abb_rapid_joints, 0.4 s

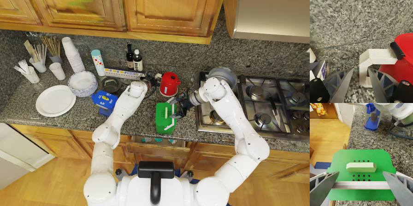R joints -3 -38 17 -82 39 31 79, 469 -80 180, 1 69 -73, 100 -2 0, 78. L joints 21 -77 -33 -47 -59 33 5, 787 15 94, 80 -35 -48, -40 -92 0, 26. Camera -104 6 1113, 55 1 -83, 3 -100 1
T_ROB_R: MoveAbsJ [-2.6,-38.3,16.6,-81.9,38.8,31.5,79.0], vmax, fine, tool0;
T_ROB_R: g_MoveTo 78.0;
T_ROB_L: MoveAbsJ [21.4,-76.9,-32.8,-46.9,-58.5,33.2,4.8], vmax, fine, tool0;
T_ROB_L: g_MoveTo 26.2;

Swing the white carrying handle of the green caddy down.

T_ROB_R: MoveAbsJ [2.3,-37.8,10.1,-81.7,35.0,31.9,81.2], vmax, fine, tool0;
T_ROB_L: MoveAbsJ [20.3,-79.1,-32.0,-42.6,-57.8,31.8,3.1], vmax, fine, tool0;
